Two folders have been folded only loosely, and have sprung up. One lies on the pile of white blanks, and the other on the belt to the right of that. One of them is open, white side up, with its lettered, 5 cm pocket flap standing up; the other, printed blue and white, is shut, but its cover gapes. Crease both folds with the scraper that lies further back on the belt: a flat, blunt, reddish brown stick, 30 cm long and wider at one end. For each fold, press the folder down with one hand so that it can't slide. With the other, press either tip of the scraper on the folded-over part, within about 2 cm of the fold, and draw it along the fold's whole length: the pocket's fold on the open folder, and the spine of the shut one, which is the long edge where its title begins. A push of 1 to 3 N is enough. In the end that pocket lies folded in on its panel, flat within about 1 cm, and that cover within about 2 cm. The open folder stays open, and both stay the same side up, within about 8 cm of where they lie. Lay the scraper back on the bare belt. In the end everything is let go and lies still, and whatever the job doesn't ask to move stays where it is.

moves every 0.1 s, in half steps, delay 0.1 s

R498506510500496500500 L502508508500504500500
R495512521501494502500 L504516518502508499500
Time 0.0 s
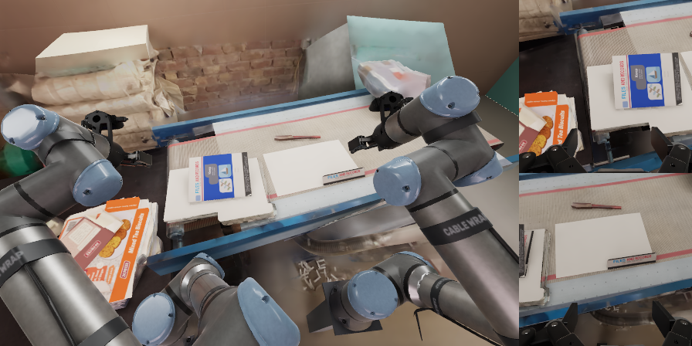C550 R580623373496588547600500509088 L399622360497587549600500506088

R487532549504484503500 L512540541504520498491
R479550575504476503500 L516562564506532495491
R470572611506464504500 L525594595510546493479
R462590639507454505500 L532618618512558492479
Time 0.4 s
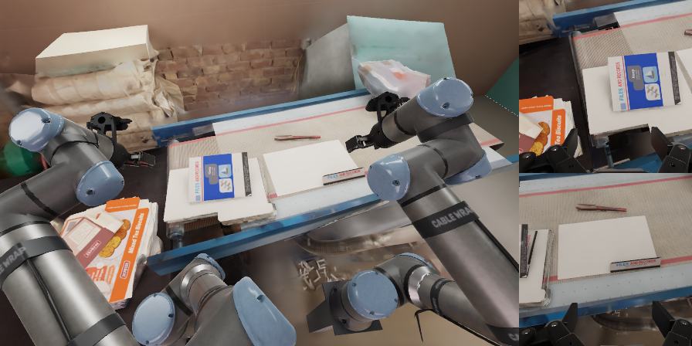C550 R579626378492588548599501514088 L400626364501587550600499499085

R457604660508448507494 L537636638513568491473
R455614674509444509494 L542648647515574490477
R454618682509440509492 L545654652515576490473
R453622684511440508490 L546658656515578490477
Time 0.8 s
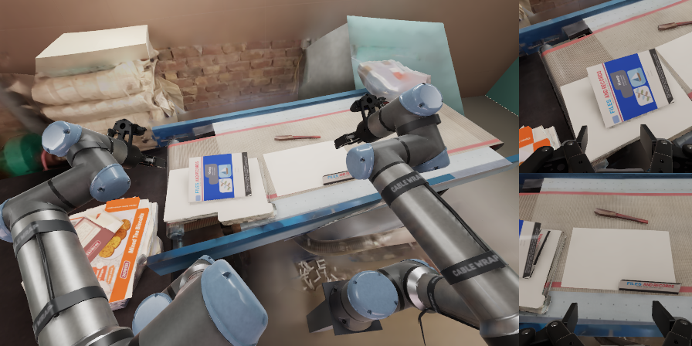C550 R573637396480586547594503534085 L404641380518584552596496473063

R452622687511438508495 L546660656515578490473
R451620688512438510500 L547660657515580490478
R451622688512438510500 L546660656517580489472
R451622688512438510500 L545658658517580489477
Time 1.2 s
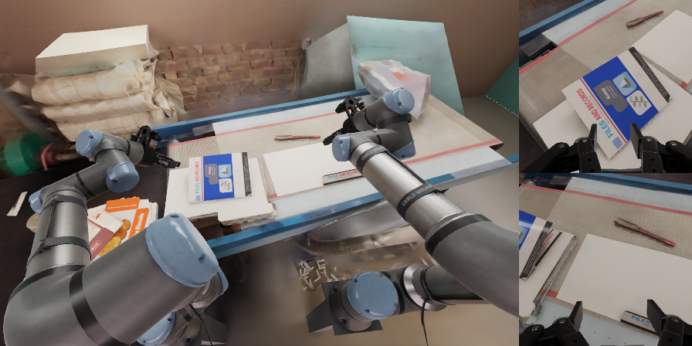C550 R567652419465583544582504557078 L409660399538580547582495443041

R451622688512440510500 L545658657517578489473
R451624688512440510500 L544658655517578489477
R452624687512440510494 L539646641515570490477
R452624687511438508494 L536634627513564491482
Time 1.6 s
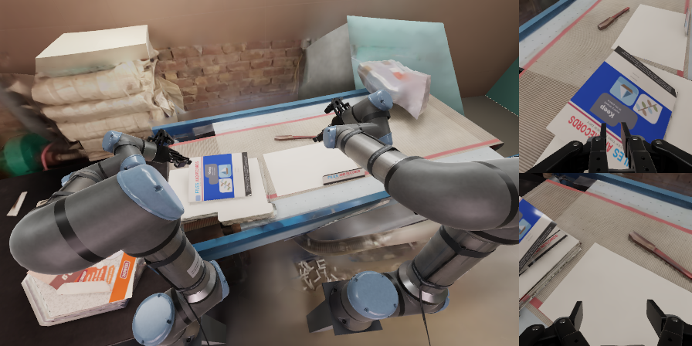C550 R561666441452580537565504576077 L414678417555575537559497419018

R452624687511438508492 L529606599510550493486
R451624685511438508490 L523580578508538494490
R451626685509438509495 L516552550504524496495
R451626685510440511495 L509530531503514496500
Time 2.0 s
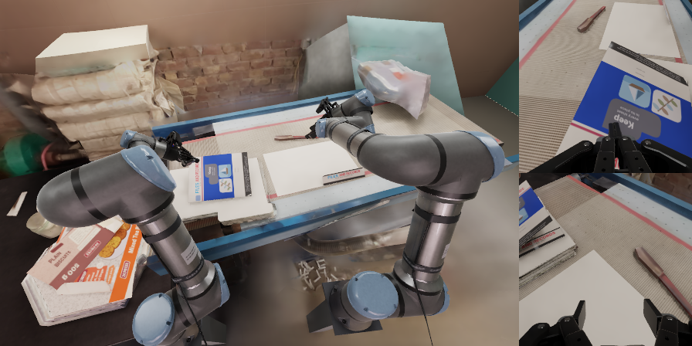C550 R555680464441576526543502590071 L418692430565571527539499408002

R451624683510440511495 L505516515502508499500
R451624681510440511500 L502508508
R457614665509446509500 L502504504
R462604648508450507500
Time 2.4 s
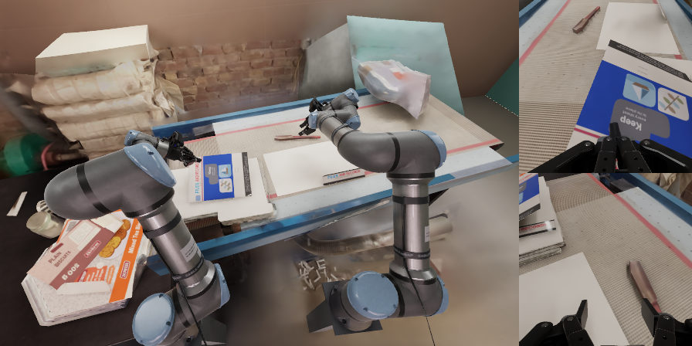C550 R549694486433573513519500598066 L419694433566571525535500406001

R471582613507460505500
R478564585504470504500
R485544550504480503500
R489528528501488502500
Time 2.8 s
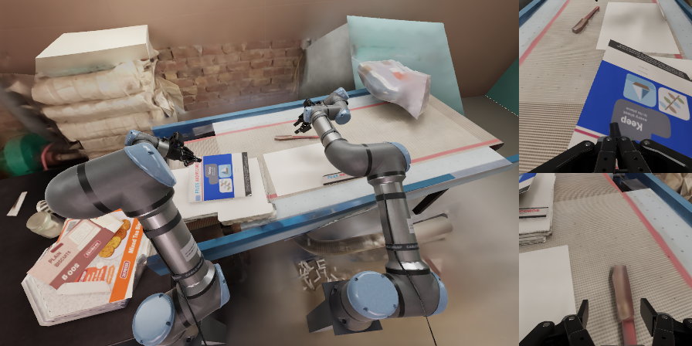C550 R545704502430571503501497600065 L419695433566571524534500406001

R493516513501494502500
R496510506
R496506502
R498506501
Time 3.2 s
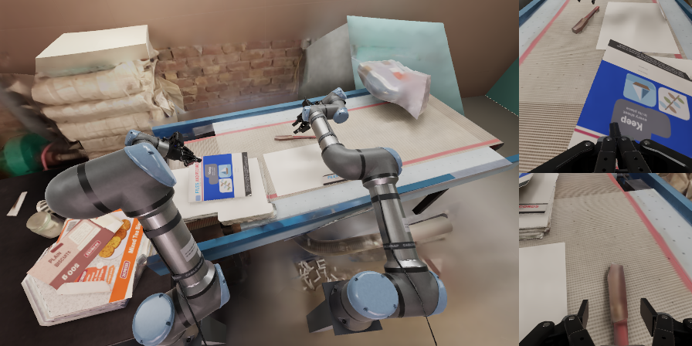C550 R544707504429571501498496600065 L419695433566571524534500406001

R500504500
hold
hold
hold
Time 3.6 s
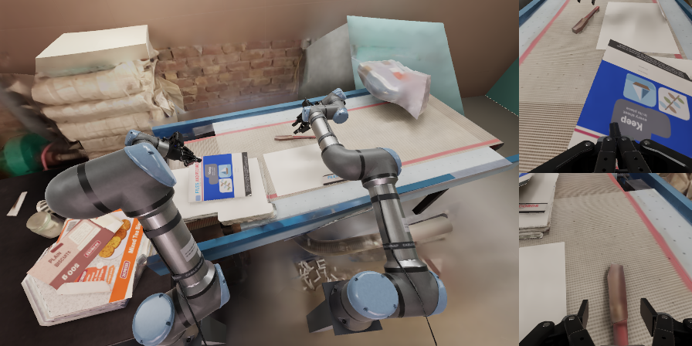C550 R544707504429570501497496600065 L419695433566571524534500406001

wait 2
R496510502 L498510501
R494522505 L499520503
R484546512 L499546503
R476570519 L498572505
R471576519 L498592505
R471580519 L499604507
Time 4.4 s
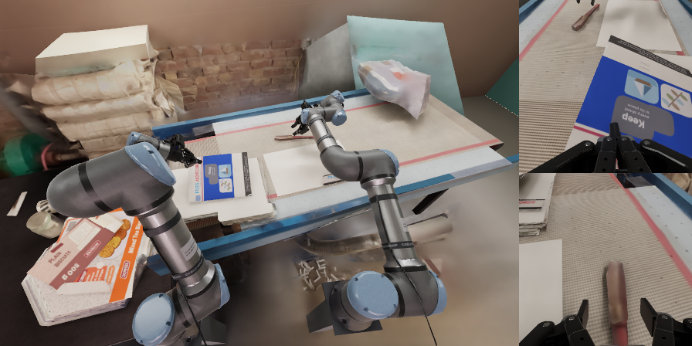C550 R542712506429570501497497600065 L419699434566571525534500406001

R471574514 L500596504
R474568511 L500584504
R479556508 L502568504
R487546504 L501556502
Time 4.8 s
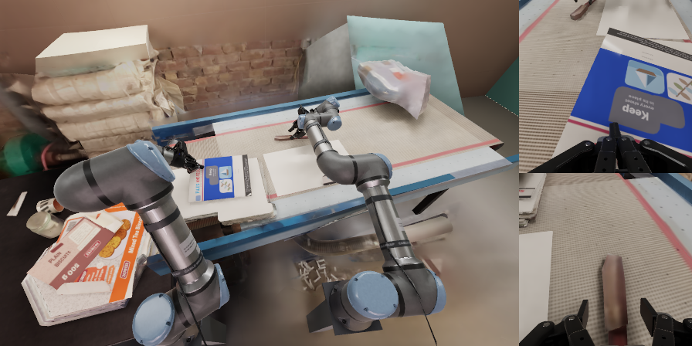C550 R539721507429570501497497600065 L418710434566571525535500406001

R491530504 L503542501
R495518503 L502532499
R497510504500500500460 L502524499
R499504503500500500460 L502520499
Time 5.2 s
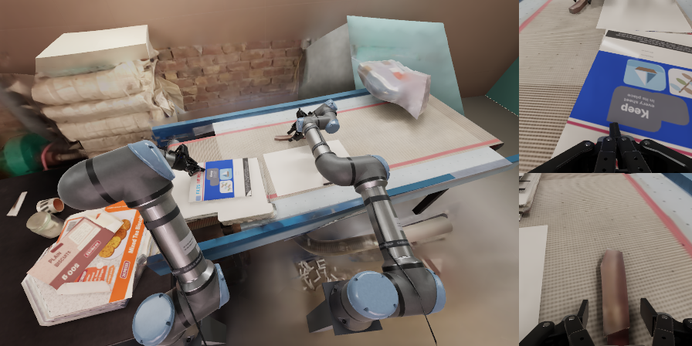C550 R538725508429570501497497600065 L418715434566571525535500406001

R500502500500500500460 L502514499
R500502500 L502512499
R500500500500500500460 L502508499
R500500500500500500466 L502506499
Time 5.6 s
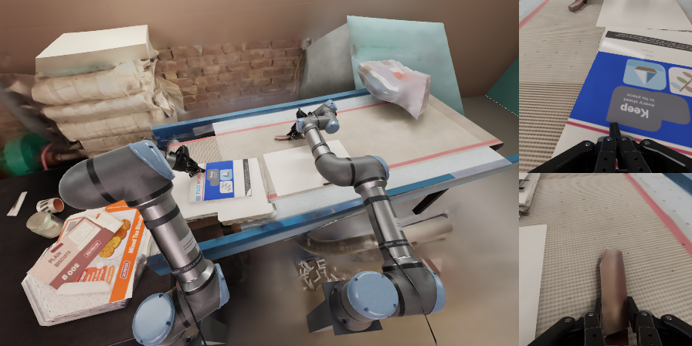C550 R538726508429570501497496600032 L418716434566571525535500406001

R500500500500500500469 L502504499
R500500500500500500469 L503504501
R500500500500500500469
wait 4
R498490496
R498478492 L500504500
R495444480
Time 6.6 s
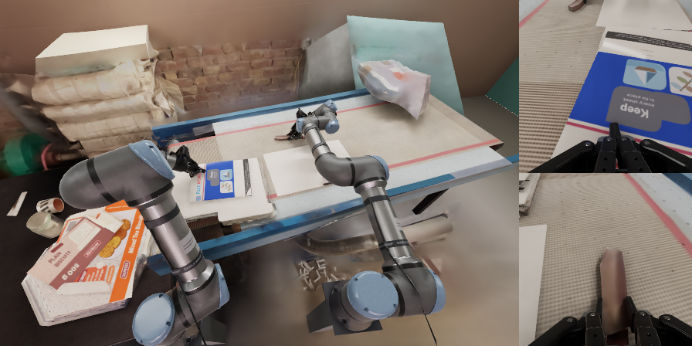C550 R538726508429570501497497600031 L419717435566571525535500406001

R492412470
R479380453501500497490
R465360435503498496490
R436372411503496492490
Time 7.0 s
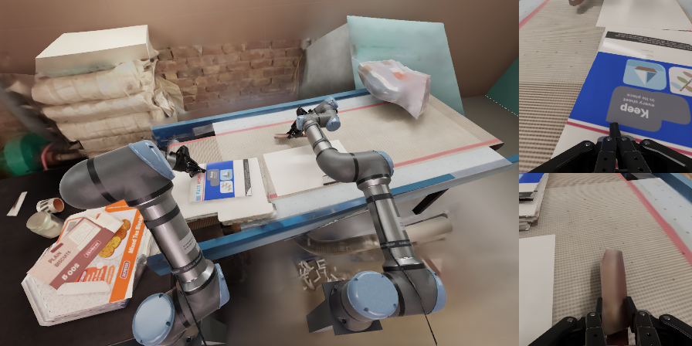C550 R537718504429570500497497600031 L419717435566571525535500406001

R410390391504494489490
R382418371504492485490
R362442358504490482490
R349458350506488481490
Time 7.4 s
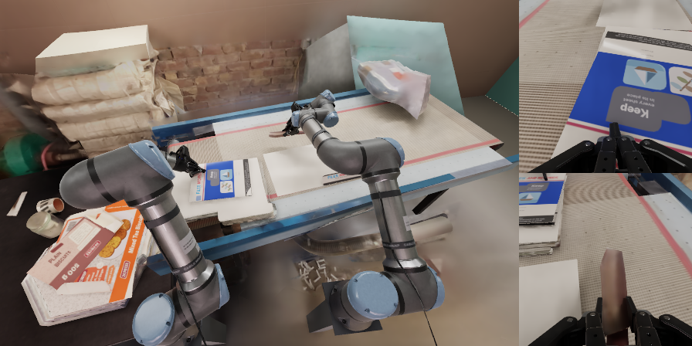C550 R527705493432573499495497600031 L419717435566571525535500406001

R341468347507488479490
R337472344507488479490
R337474344507488479490
R337474342507488479490
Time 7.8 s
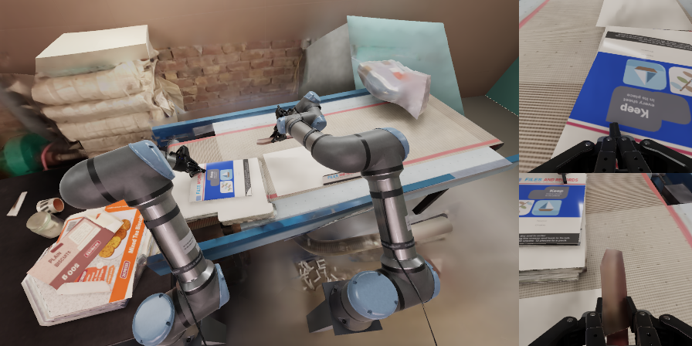C550 R508701475439579497489495599031 L419717435566571525535500406001

R337474342505488479490
R336474345505488479490
R336476345505488479490
R336476345505488479490
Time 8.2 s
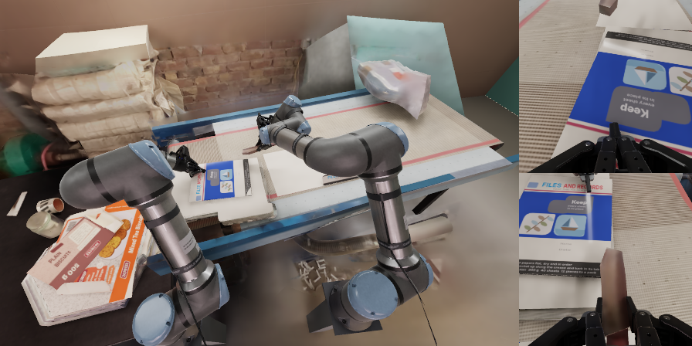C550 R491699458446584496485495599031 L419717435566571525535500406001

R336476345507488479490
R336476345507486479490
R336476345507486479490
R335476343507486479490
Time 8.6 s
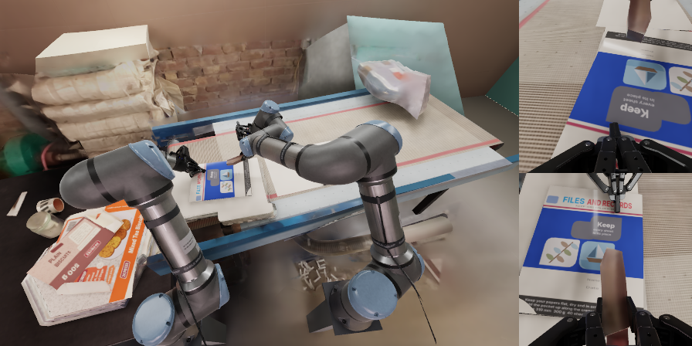C550 R468697437455589495478494597031 L419717435566571525535500406001

R335476343505488479490
R337476342505488479490
R337476342505488479490
R342480349505488479490
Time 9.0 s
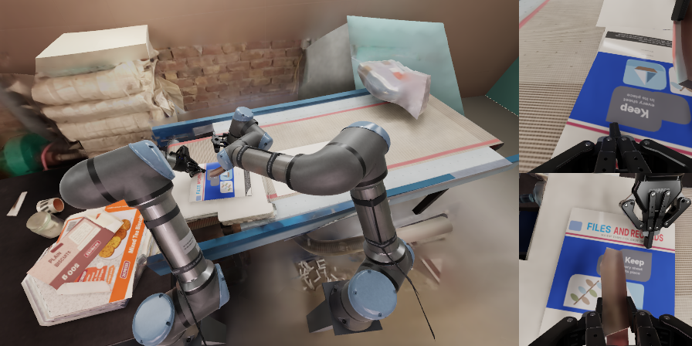C550 R448695419463593495472494596031 L419717435566571525535500406001

R345484356506488481490
R372502383505490484490
R399522405505492488490
R433540437503496492490
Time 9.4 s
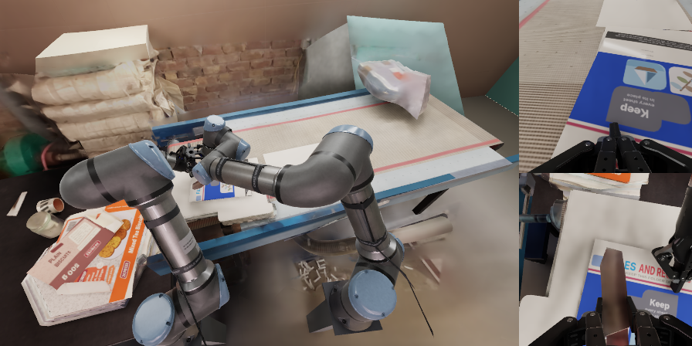C550 R430694402471596495467495594031 L419717435566571525535500406001

R459546462
R477536480
R488524490
R496514496
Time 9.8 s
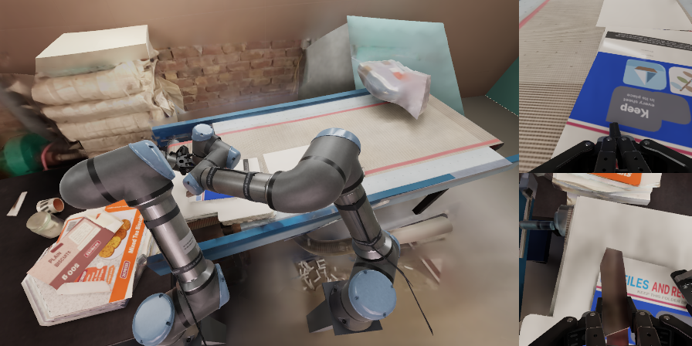C550 R424698396474596496466495594031 L419717435566571525535500406001

R498508496
hold
hold
hold
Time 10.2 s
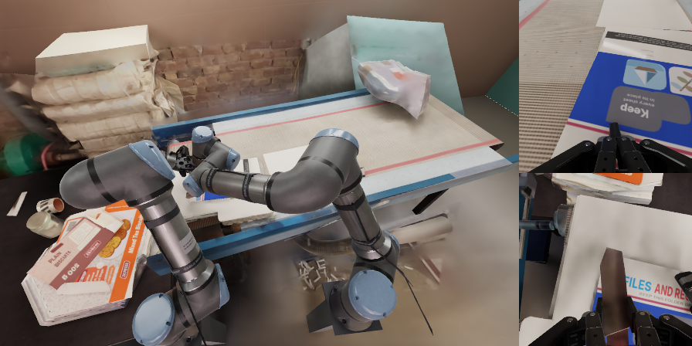C550 R424700396474596496466495594031 L419717435566571525535500406001

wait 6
R499506503 L499504498
R500514504 L499504498
R501522506 L499504498
R502528508 L499504498
R503524505 L499504498
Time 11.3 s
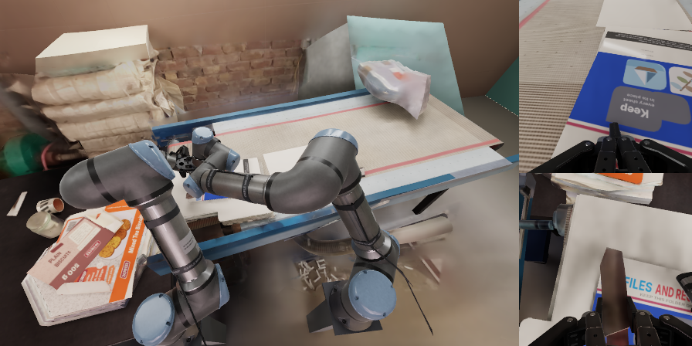C550 R423701396474596496466495594031 L419717435566571525535500406001

R503518505 L499504498
R502512504 L499504498
R502508504 L499504498
R503504501 L499504498
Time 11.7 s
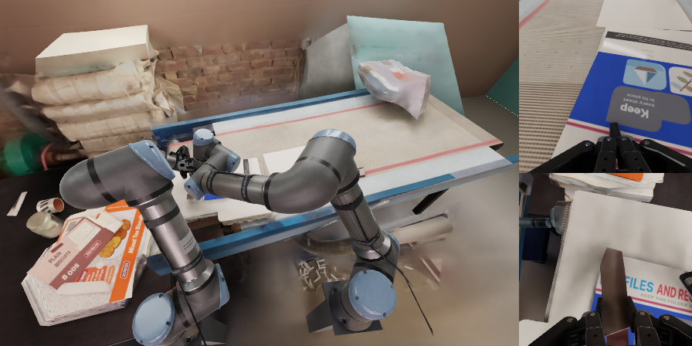C550 R423703396474596496466495594031 L419717435566571525535500406001

R503504501 L499504498
L499504498
L499504498
L499504498
L499504498
L499504498
L499504498
L499504498
R500504500 L499504498
R500510500 L499504498
R501516502 L499504498
R503518501 L499504498
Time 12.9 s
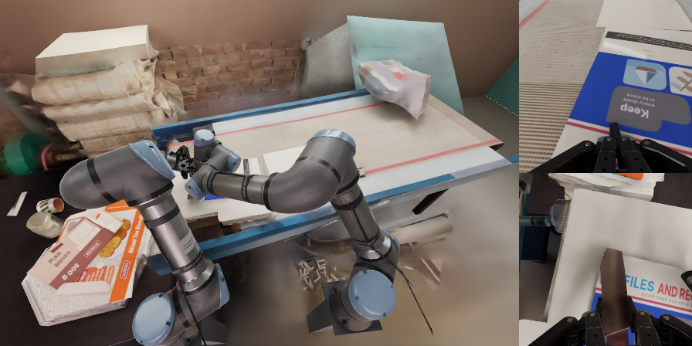C550 R424704396474596496466495594031 L419717435566571525535500406001

R506518504 L499504498
R511514504 L499504498
R520510504 L499504498
R527506505 L499504498
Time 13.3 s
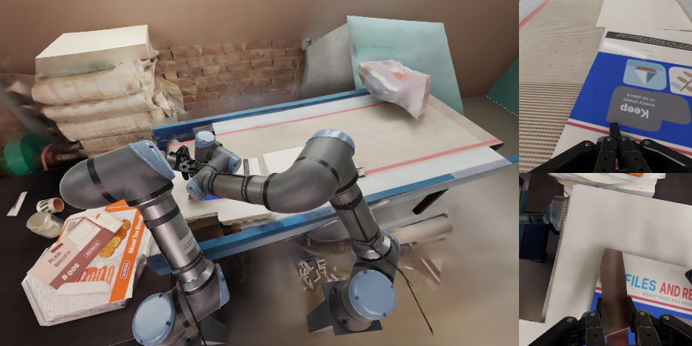C550 R424706397474596496466495594031 L419717435566571525535500406001

R543504505 L499504498
R555500506501498497490 L499504498
R564498508 L499504498
R569496508 L499504498
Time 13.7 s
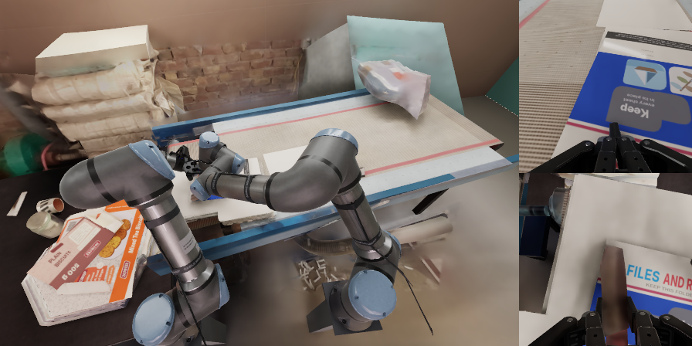C550 R429708397474597496466495594031 L419717435566571525535500406001

R573496508 L499504498
R574496510 L499504498
R576496509502500499490 L499504498
R576496509 L499504498
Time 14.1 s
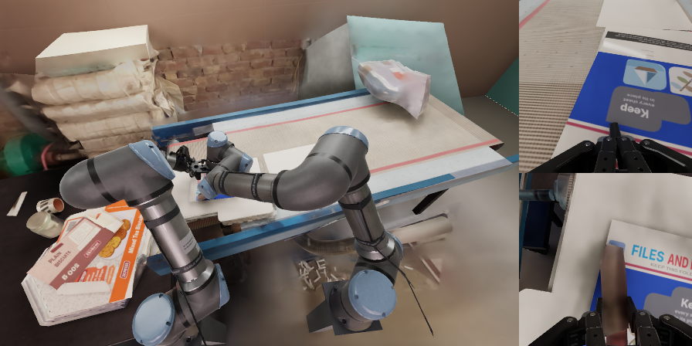C550 R438708398475597496465495594031 L419717435566571525535500406001

R576496509 L499504498
R576496509501500497490 L499504498
R576496509 L499504498
R576496509 L499504498
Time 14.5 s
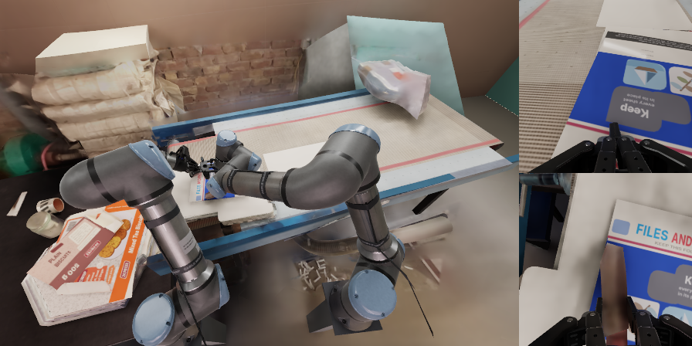C550 R447708399476597496465495594031 L419717435566571525535500406001

R576496509503500496490 L499504498
R577498511 L499504498
R577498511 L499504498
R577498511 L499504498
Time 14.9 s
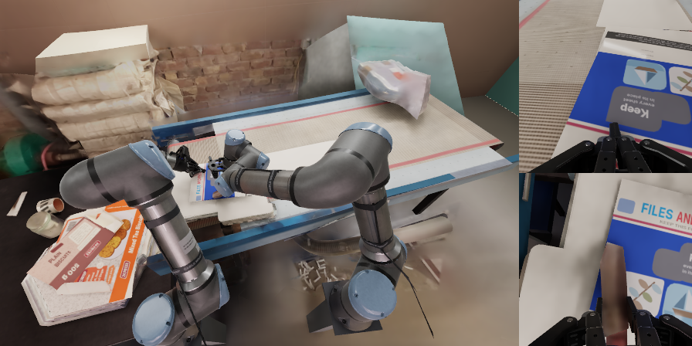C550 R456709400477597496465495594031 L419717435566571525535501406001

R576496509 L499504498
R576496509502500499490 L499504498
R576496509 L499504498
R576496509501500497490 L499504498
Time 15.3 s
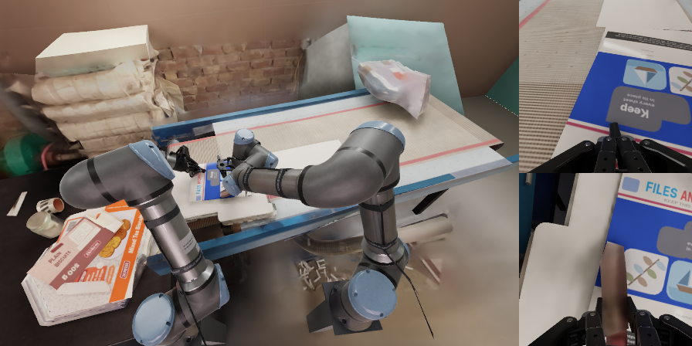C550 R465709401478598497465495593031 L419717435566571525535501406001

R576496509 L499504498
R576496509 L499504498
R578498508501500497490 L499504498
R578498508 L499504498
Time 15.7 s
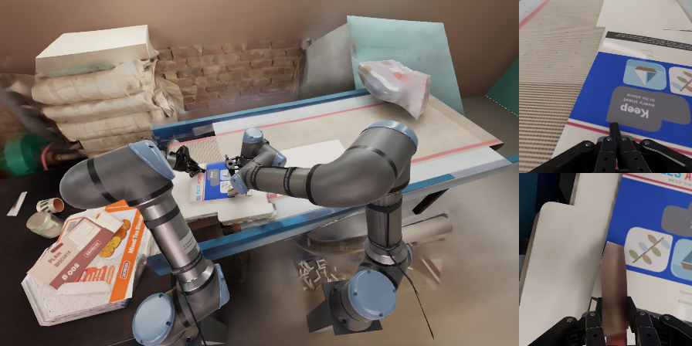C550 R474709402479598497465495593031 L419717435566571525535501406001

R578498508503500496490 L499504498
R579498510 L499504498
R577496511 L499504498
R577496511 L499504498
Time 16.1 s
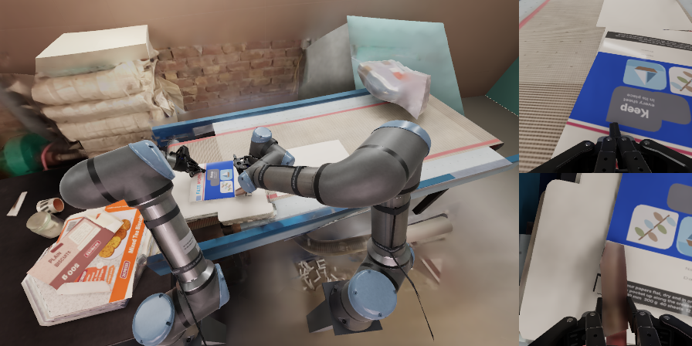C550 R483709403480598497465495593031 L419717435566571525535501406001

R576496509 L499504498
R576496509502500499490 L499504498
R573496508 L498504496
R569496508 L498504496
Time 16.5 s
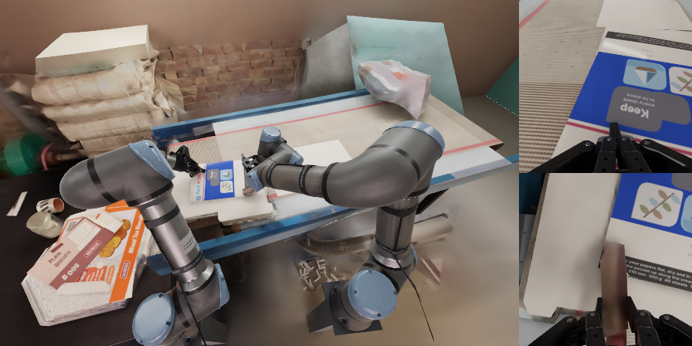C550 R492709404481598498465495593031 L419717435566571525535501406001

R562496507502500499490 L498504496
R555494506 L499504498
R546476506 L499504498
R541456506 L499504498
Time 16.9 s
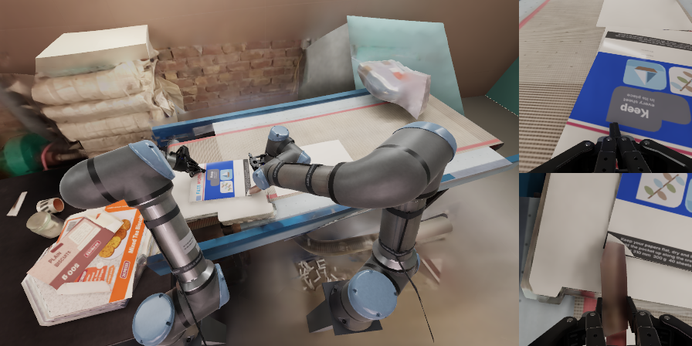C550 R500709405481598498465495593031 L419717435566571525535501406001

R533448504 L499504498
R527446505 L499504498
R518456504 L499504498
R511470504 L498504496
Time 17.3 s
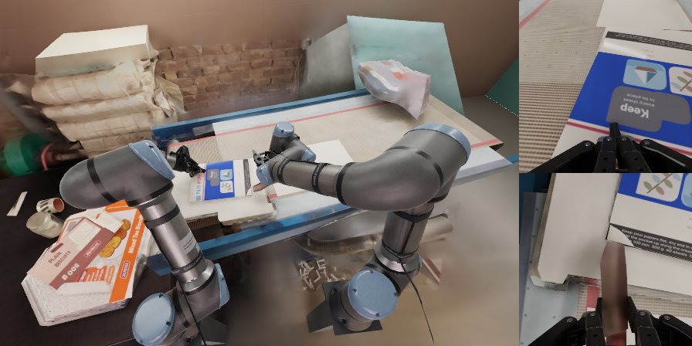C550 R504705405481598498465495593031 L419717435566571525535501406001

R505480502 L498504496
R503488501 L498504496
R501490502 L499504498
R498492501 L499504498
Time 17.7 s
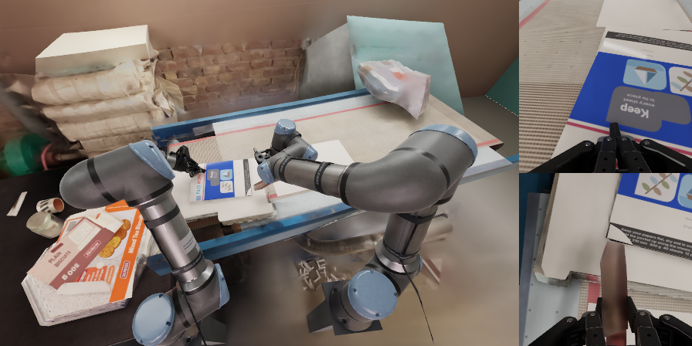C550 R505702406481598498465495593031 L419717435566571525535501406001

R498494501 L499504498
R498496501 L499504498
L498504496
L498504496
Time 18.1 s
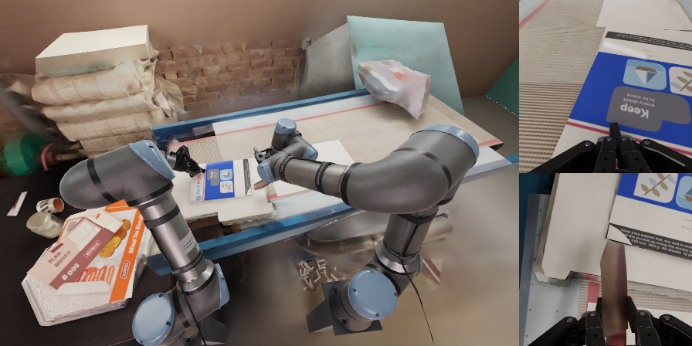C550 R505701406481598498465495593031 L419717435566571525535501406001

L498504496
L498504496
L499504498
R512500501499502498490 L499492498
R524500504 L499478498
R556498510 L504446498
R586496515501504497490 L509416500
R629496521501506497490 L544402507500498500500
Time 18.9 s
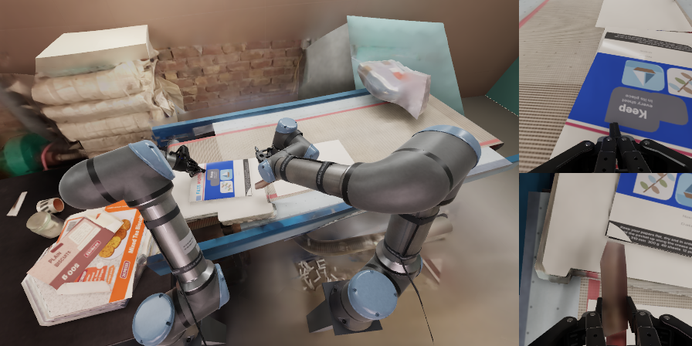C550 R507701406482598498465495594031 L419716434567571524534500406001

R662494524501508497490 L577402511
R689492529501508497490 L628428519500494500500
R706492532501508497490 L668454523500492500500
R715492532501508497490 L699476528500490500500
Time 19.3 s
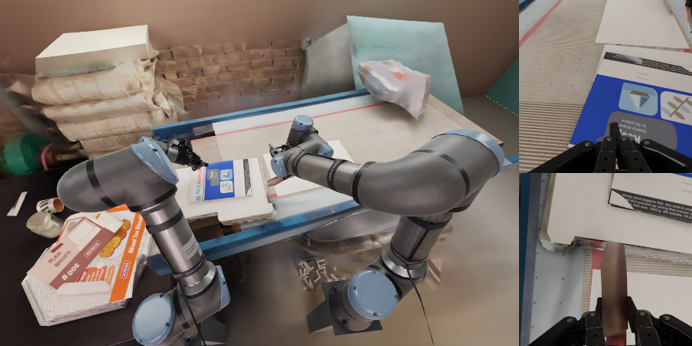C550 R525700410482598500468495595031 L427705436566571525535499407001

R721492531501510497490 L716490529500490500500
R724492532501510497490 L725498531502490499500
R724492532501510497490 L730502531502490499500
R723490534501510497490 L732508530500488500500
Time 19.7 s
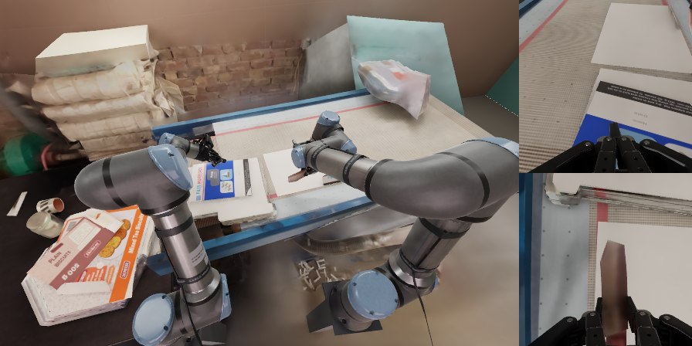C550 R551699414484599501471495596031 L452703439565571527539500408001

R723488534501510497490 L733508529500488500500
R715498532500508496490 L733508529500488500500
R707504531500508496490 L734506531500488500500
R668522523499506498490 L734506531502488499500
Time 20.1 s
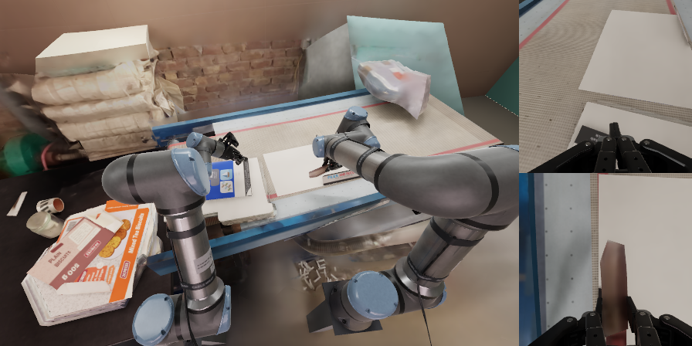C550 R577698418485599502475494597031 L479704443564571530544499410001

R634538518 L734506531502490499500
R589548512 L734506531502490499500
R555552506 L733506532500490500500
R531540505 L733506532500488500500
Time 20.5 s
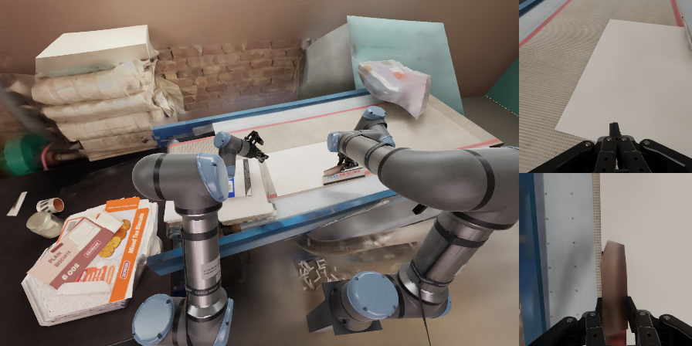C550 R594701421485599502477495597031 L507705447562571533547500412001

R516528501 L733506533500488500500
R508520498 L735506533500488500500
R504512498 L735506533502488499500
R504508498 L734506531502488499500
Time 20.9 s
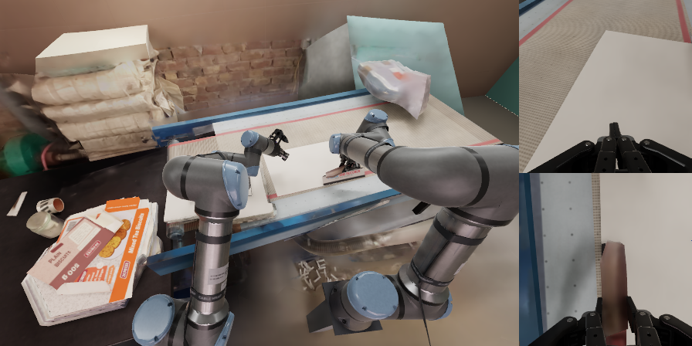C550 R597704421485599502477494597031 L535706451560571536552500414001

R501506497 L734508531502488499500
R501506497 L713516528500490500500
R501504497 L692526523500492500500
L645550517500494500500
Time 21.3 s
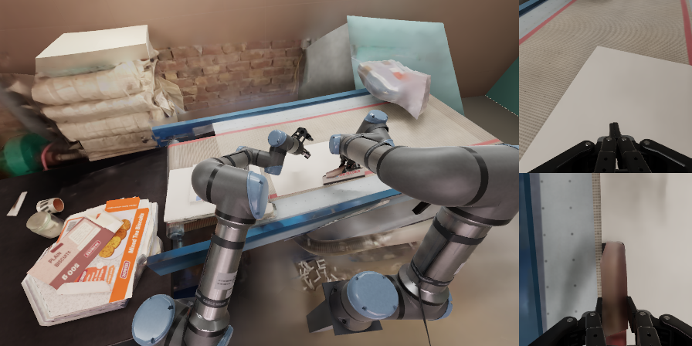C550 R597705421485599502477495597031 L563708455559571539556500417001

L604572511
L562582507
L536584505
L517572503
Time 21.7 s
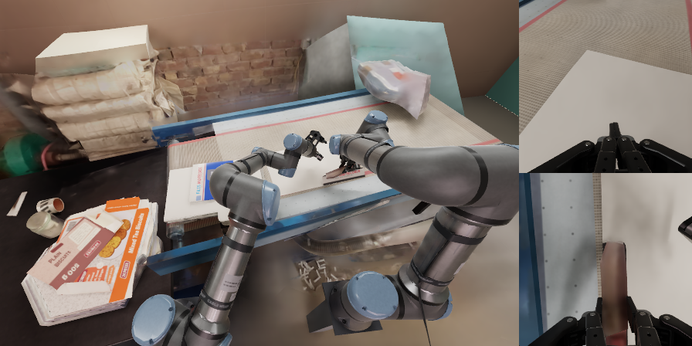C550 R597705421485599502477495597031 L577715456558571540557500418001

L508560503
L504544503
L501532502
L501522502
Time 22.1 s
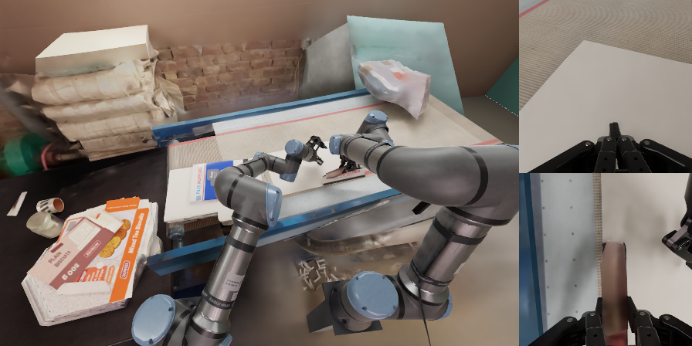C550 R597705421485599502477495597031 L578723456558571540557500418001

L501516502
L501510502
L501506502
hold
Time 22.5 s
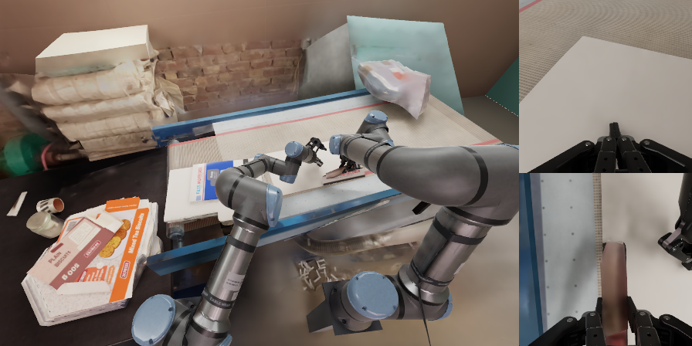C550 R597705421485599502477495597031 L578726456558571540557500418001

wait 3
R501506502501502497490
R500514500 L498502501
R500522500 L498504501
R499528498 L497504499
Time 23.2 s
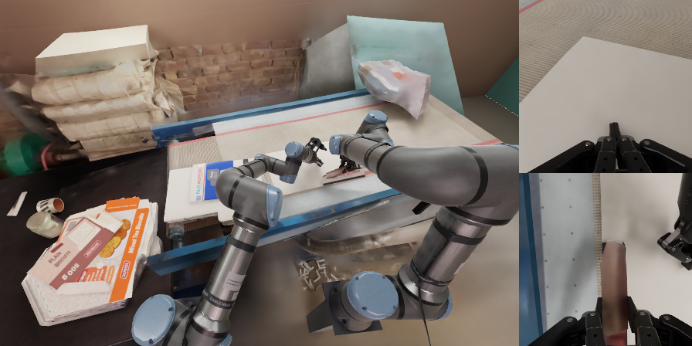C550 R597705421486599502478495597031 L579726457558571541557500418001

R499526498 L497504499
R499522498 L499504498
R499516498 L499504498
R499510498 L499504498
